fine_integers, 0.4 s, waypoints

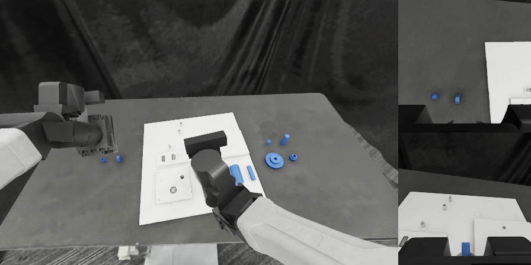R 418 -30 81, 92 13 -36, 16 -99 5, 9. L 434 246 119, 57 4 -82, 8 -100 1, 32. Camera 157 -11 544, 61 -2 -79, -6 -100 -2
41753,-3037,8066,-25391,-2446,-17498,908,43431,24598,11930,-29752,-1284,-9343,3205

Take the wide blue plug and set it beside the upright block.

36386,1256,11239,-24561,-549,-19213,0,39946,18146,14700,-30519,-998,-6673,3283
